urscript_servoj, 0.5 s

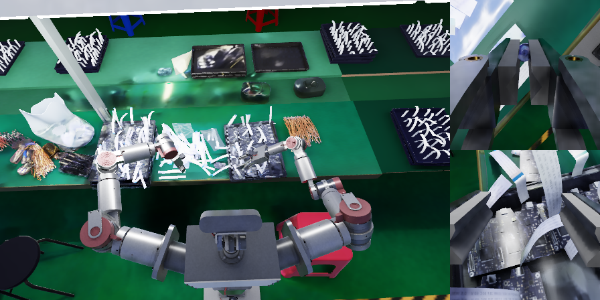R joints 147 -77 -96 -44 60 84 -62, 497 -71 82, 9 72 -69, 97 -21 -9, 54. L joints -3 60 18 -77 -98 65 -10, 483 261 62, 7 -8 -99, -79 -61 0, 7. Camera -189 8 1344, 52 0 -85, -4 -100 -2
servoj([2.5713, -1.3447, -1.6711, -0.7667, 1.0508, 1.4705, -1.0901]) # right
rq_move(89) # right
servoj([-0.0604, 1.0505, 0.3147, -1.3502, -1.7025, 1.1395, -0.1789]) # left
rq_move(235) # left

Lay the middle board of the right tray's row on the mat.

servoj([2.5439, -1.1804, -1.7272, -0.6732, 1.2300, 1.5620, -1.2456]) # right
rq_move(87) # right
rq_move(255) # left
